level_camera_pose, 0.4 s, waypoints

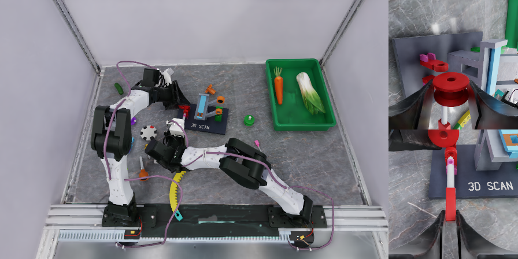R -94 894 477, 18 24 95, 98 1 -19, 12. L -79 865 599, 69 62 37, 70 -70 -13, 43. Camera 948, -4 88 48, 100 4 0
R476724369518524595598501481012 L480716400569562537570430487043

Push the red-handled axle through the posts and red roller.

R476724369518524595598501481006 L480717400569562537570430486029
